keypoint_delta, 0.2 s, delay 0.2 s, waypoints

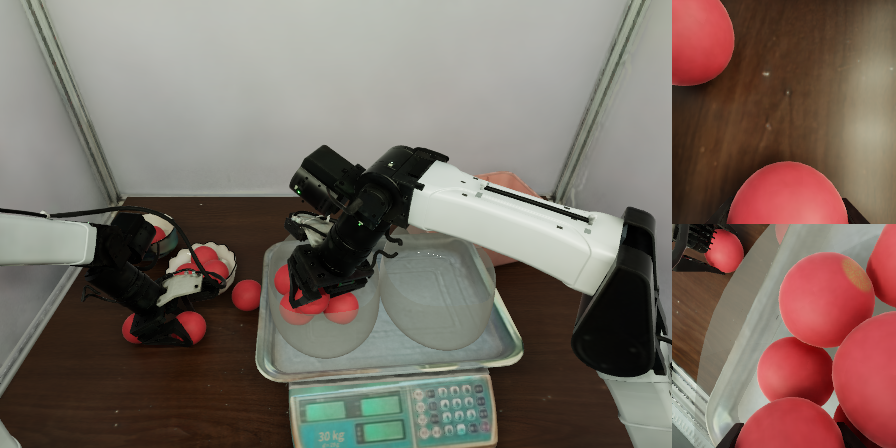R -37 479 415, -43 90 6, 77 33 54, 51. L -263 628 469, 49 87 5, 14 -1 -99, 57. Camera 657, 0 64 77, 100 0 0

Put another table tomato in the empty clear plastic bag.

R501499499506504501500500497 L500499499499501505500502496
